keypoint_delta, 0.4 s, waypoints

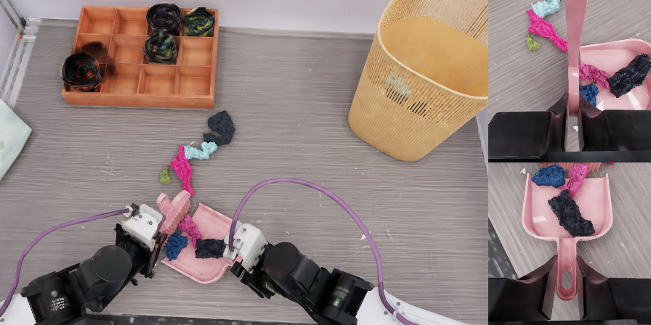R 12 803 141, -68 61 41, 50 -1 86, 25. L -149 797 199, 46 46 76, 85 0 -52, 10. Camera 863, 1 92 40, 100 -2 0

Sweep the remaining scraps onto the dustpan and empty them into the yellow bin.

R502502501513500520487500476 L530490483492504503508504493
